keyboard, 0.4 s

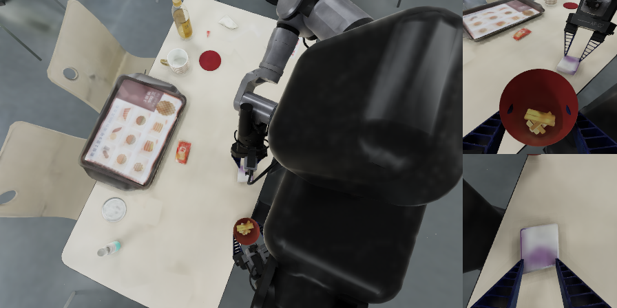R 55 901 101, -4 82 -57, -100 0 6, 47. L 46 814 -112, -38 53 76, 89 -1 45, 78. Camera 928, 0 99 16, 100 0 0

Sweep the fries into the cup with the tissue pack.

R> x11 L> a37 f4 w16 x2
